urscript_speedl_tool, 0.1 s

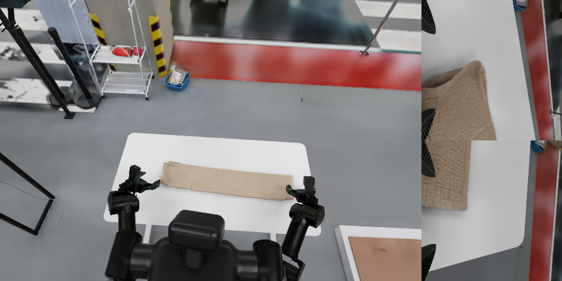R 520 1297 606, 8 65 75, 100 -7 -5, 89. L -298 1295 654, 43 59 68, 87 -7 -48, 96. Camera 1370, 2 82 57, 100 -2 0

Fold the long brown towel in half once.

speedl(in_tool([-0.007, -0.011, 0.044, -0.06, 0.85, 0.11]), a=5) # right
rq_move(68) # right
speedl(in_tool([0.000, 0.000, 0.000, 0.00, 0.00, 0.00]), a=5) # left
rq_move(0) # left
